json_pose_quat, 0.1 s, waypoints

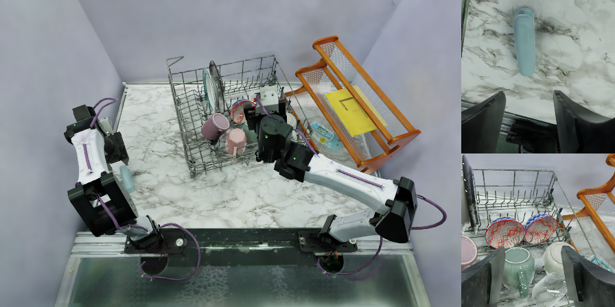R 329 -69 350, 100 -1 -5, 0 -98 21, 60. L 246 434 147, 25 10 -96, 39 -92 0, 52. Camera -166 47 948, 49 -1 -87, -1 -100 1
{"right": {"position": [0.329, -0.069, 0.350], "rotation": [0.078, 0.721, 0.075, 0.685], "gripper": 0.060}, "left": {"position": [0.246, 0.434, 0.147], "rotation": [0.026, -0.971, -0.199, -0.133], "gripper": 0.052}}

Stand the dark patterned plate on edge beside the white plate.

{"right": {"position": [0.329, -0.068, 0.350], "rotation": [0.074, 0.720, 0.079, 0.685]}, "left": {"position": [0.246, 0.434, 0.148], "rotation": [0.026, -0.970, -0.201, -0.132]}}
